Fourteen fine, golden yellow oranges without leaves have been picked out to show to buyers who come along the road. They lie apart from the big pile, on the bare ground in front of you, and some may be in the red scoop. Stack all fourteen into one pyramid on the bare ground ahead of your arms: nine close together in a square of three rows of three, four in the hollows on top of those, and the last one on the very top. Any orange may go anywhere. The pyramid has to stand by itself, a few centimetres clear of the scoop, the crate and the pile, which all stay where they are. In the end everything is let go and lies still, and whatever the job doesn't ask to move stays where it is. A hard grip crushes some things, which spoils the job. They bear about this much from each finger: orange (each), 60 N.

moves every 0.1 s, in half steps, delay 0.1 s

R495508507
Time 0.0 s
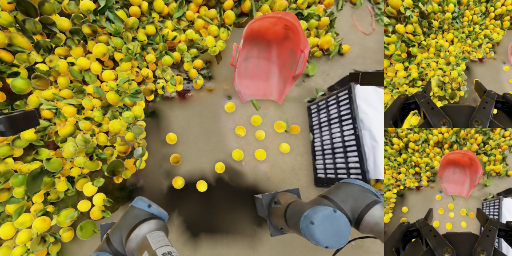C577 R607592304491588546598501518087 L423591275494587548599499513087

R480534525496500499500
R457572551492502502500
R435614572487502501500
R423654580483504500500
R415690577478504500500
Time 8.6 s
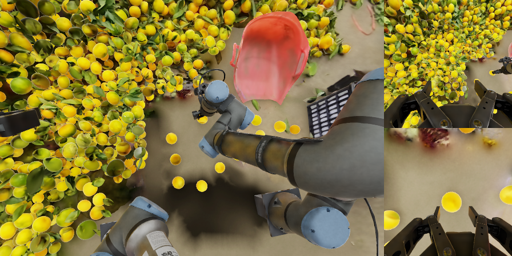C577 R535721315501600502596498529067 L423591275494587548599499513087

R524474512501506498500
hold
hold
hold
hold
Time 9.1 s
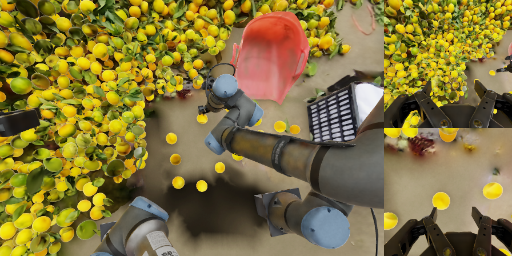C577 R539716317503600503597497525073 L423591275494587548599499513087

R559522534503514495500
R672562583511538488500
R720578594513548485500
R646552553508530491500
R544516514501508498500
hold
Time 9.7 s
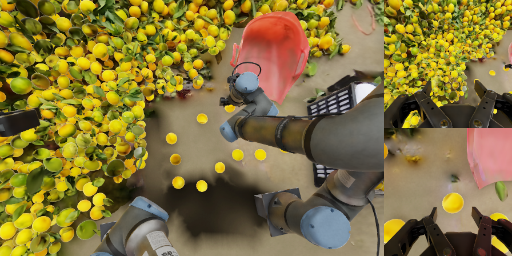C577 R569726330510599507599489502073 L423591275494587548599499513087

hold
hold
hold
R500512500
R502524501
R503532502
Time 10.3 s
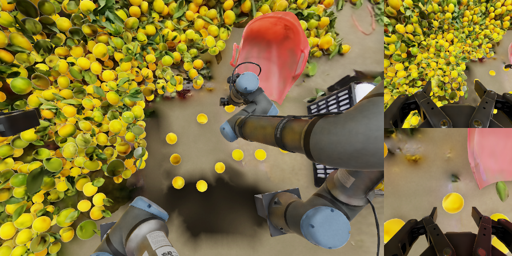C577 R569727330510599507599489503073 L423591275494587548599499513087

R503532502
R503532502
R502532504
R502532504
R503530502
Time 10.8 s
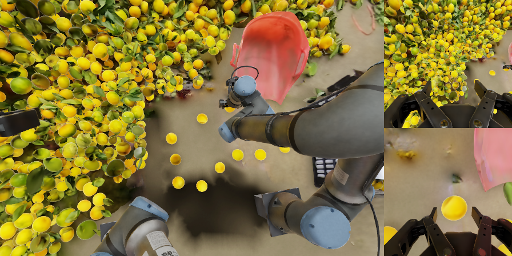C577 R570735330510599507599489503073 L423591275494587548599499513087

R502520501500500500460
R502508501500500500460
R499500502500500500460
R500500500500500500460
R500500500500500500460
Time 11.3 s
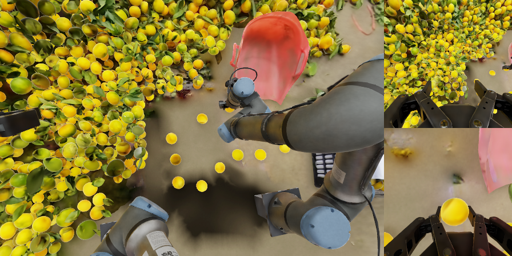C577 R570738331510599507599489503055 L423591275494587548599499513087

R500500500500500500460
hold
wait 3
R497452498
R493404495
R470380469501494503490
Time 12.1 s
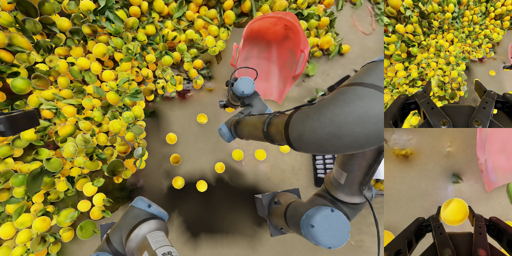C577 R570730330511599507599489503054 L423591275494587548599499513087

R450394446497488505490
R430412422495484507490
R427420420495484507490
R426428414495484507490
R426426417495484507490
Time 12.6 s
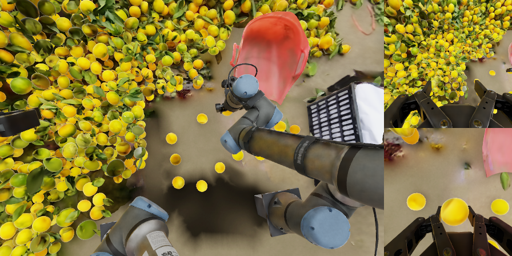C577 R556710314506600505599494514054 L423591275494587548599499513087

R452452447498490503490
R479478478
hold
hold
hold
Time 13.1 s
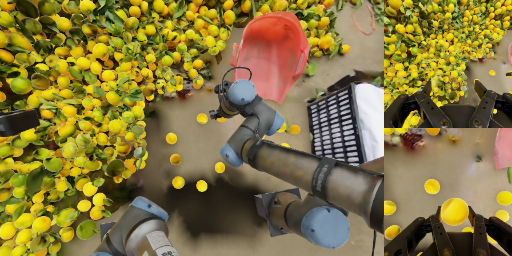C577 R550704308504600504598495518054 L423591275494587548599499513087

R485514497499498502490
R446550490498494503490
R401594478495488504490
R377624463494486505490
R387624456494486505490
R423592464497490505490
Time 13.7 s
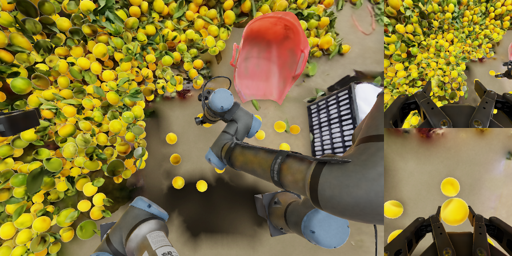C577 R530724302500600500597500526054 L423591275494587548599499513087

R464544482
R491510496
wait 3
R499512502
R499524502
R498534503
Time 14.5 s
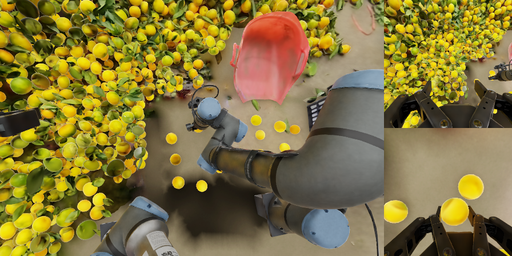C577 R526730300499600500596501528054 L423591275494587548599499513087

R498534503499500497490
R498530503
R501518503499500497514
R500506500500500500507
R500500500500500500507
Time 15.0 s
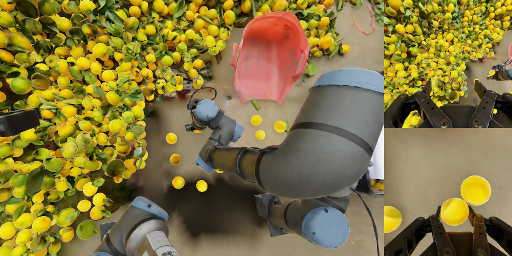C577 R525736300501600500596499528059 L423591275494587548599499513087

hold
hold
hold
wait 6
R500452500
R500404500
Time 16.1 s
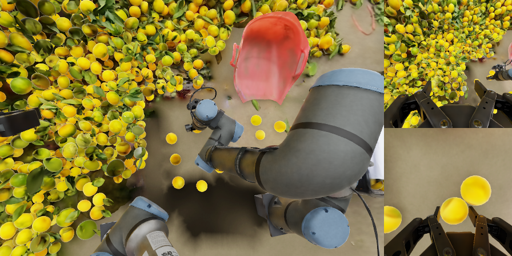C577 R525735300501600500596499528061 L423591275494587548599499513087

R468380487502492501509
R435396474502484501509
R443440477500486500508
R474474492500494500500
hold
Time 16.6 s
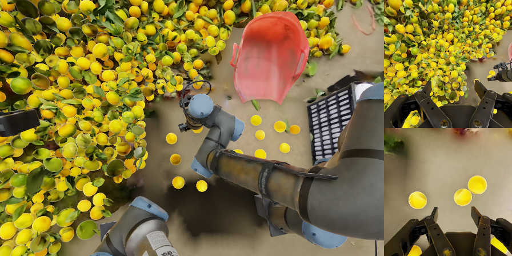C577 R517716297501600500594499535070 L423591275494587548599499513087

hold
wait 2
R447516482500490500500
R350550442499470502500
R315564420499464502500
R382544442499476502500
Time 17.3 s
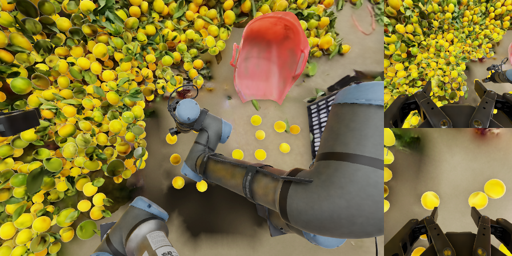C577 R502720291500600500589500545070 L423591275494587548599499513087

R466514482500494500500
hold
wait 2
R500512500
R500524500
R500532500
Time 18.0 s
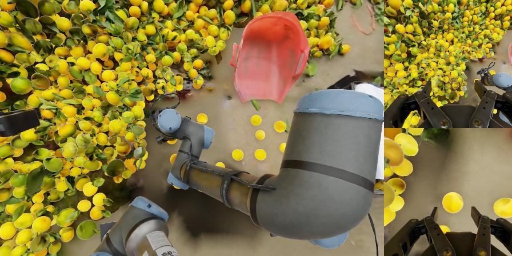C577 R492725286500600500586500550070 L423591275494587548599499513087

R500532500
R500522500
R500522500
R497526501
R497534501
